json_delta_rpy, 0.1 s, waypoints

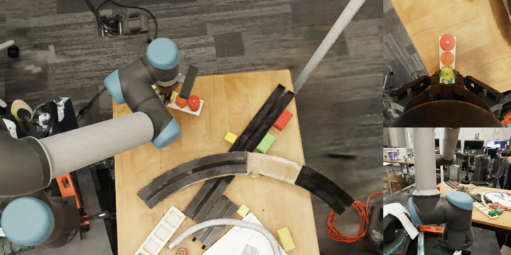R 419 306 63, 0 0 -100, -51 -86 0, 34. Camera 394 -101 1181, 6 25 -97, 98 -22 0

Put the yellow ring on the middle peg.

{"arm": {"position": {"x": 1.0, "y": -0.2, "z": -2.9}, "rotation": {"roll": 0.0, "pitch": 0.0, "yaw": 0.2}, "grip": 0.00}}
